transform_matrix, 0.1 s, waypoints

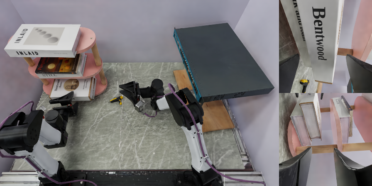R 418 54 138, -15 99 5, 7 -4 100, 39. L 390 320 95, 98 13 -16, 16 0 99, 86. Camera -89 -44 844, 57 1 -82, 0 -100 -1
right matrix: -0.986 0.065 -0.151 0.418 -0.153 -0.038 0.987 0.054 0.058 0.997 0.048 0.138; gripper: 0.039
left matrix: -0.126 0.161 0.979 0.390 0.992 0.004 0.127 0.320 0.016 0.987 -0.160 0.095; gripper: 0.086

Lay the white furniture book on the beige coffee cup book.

right matrix: -0.985 0.064 -0.162 0.418 -0.165 -0.036 0.986 0.054 0.058 0.997 0.046 0.139; gripper: 0.040
left matrix: -0.126 0.190 0.974 0.369 0.992 0.002 0.127 0.320 0.022 0.982 -0.189 0.093
